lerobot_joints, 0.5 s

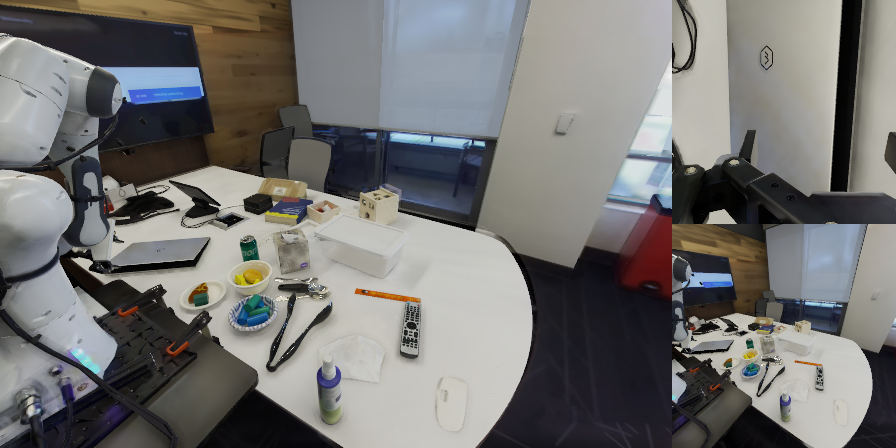R joints 31 48 33 -127 -132 127 47, 500 -282 113, 32 -64 -70, -44 56 -71, 88. Camera -636 33 678, 47 -75 -47, -85 -52 -3
{"j1.pos": 31.2, "j2.pos": 47.7, "j3.pos": 33.5, "j4.pos": -127.0, "j5.pos": -131.9, "j6.pos": 127.2, "j7.pos": 47.4, "grip.pos": 100}

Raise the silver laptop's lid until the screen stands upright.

{"j1.pos": 32.9, "j2.pos": 56.9, "j3.pos": 30.0, "j4.pos": -115.9, "j5.pos": -134.8, "j6.pos": 129.3, "j7.pos": 45.2, "grip.pos": 100}
